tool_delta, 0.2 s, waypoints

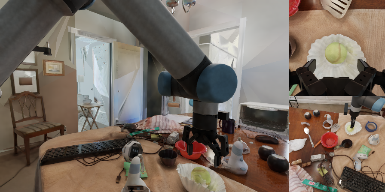R 197 248 452, 0 100 0, 64 0 -77, 85. Camera 354, 0 9 100, 100 -2 0

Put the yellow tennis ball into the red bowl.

R500500510500500499486
